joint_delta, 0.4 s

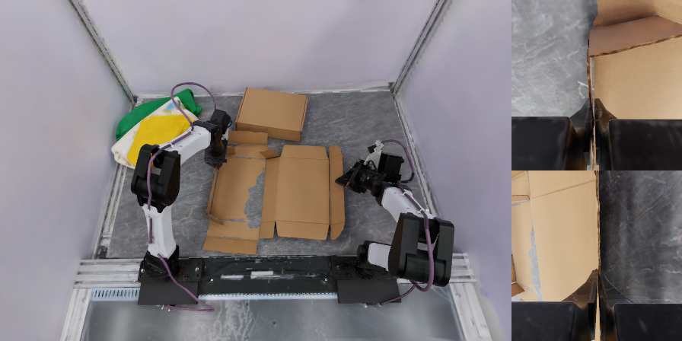R joints -13 72 27 -4 -33 21, 285 -262 76, 65 43 -63, -10 -77 -63, 1. L joints -21 117 83 -43 -8 -14, 378 175 37, 25 4 -97, -11 -99 -7, 2. Camera -163 -2 982, 48 3 -88, -1 -100 -4

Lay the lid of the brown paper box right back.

R566504491522535556499 L492501502505523486498
